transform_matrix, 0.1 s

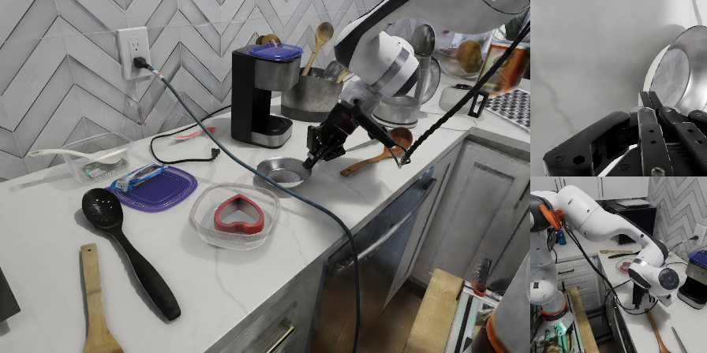R 491 -179 38, 30 52 -80, 45 66 60, 3. Camera 159 509 468, 47 -70 -53, -81 -58 6
matrix: -0.843 0.449 0.296 0.491 0.537 0.664 0.520 -0.179 0.037 0.597 -0.801 0.038; gripper: 0.003

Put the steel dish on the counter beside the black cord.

matrix: -0.843 0.430 0.322 0.496 0.537 0.674 0.507 -0.186 0.001 0.600 -0.800 0.030; gripper: 0.000
